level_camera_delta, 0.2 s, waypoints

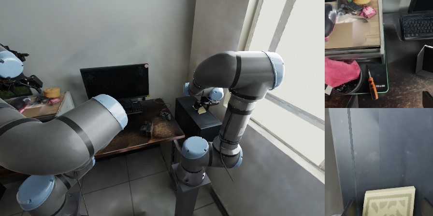R 298 634 934, -6 98 19, -95 0 -32, 87. L -628 334 637, -15 88 44, 96 2 29, 87. Camera 760, 0 55 84, 100 0 0

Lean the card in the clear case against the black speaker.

R499504501499500500460 L500500500500500500501
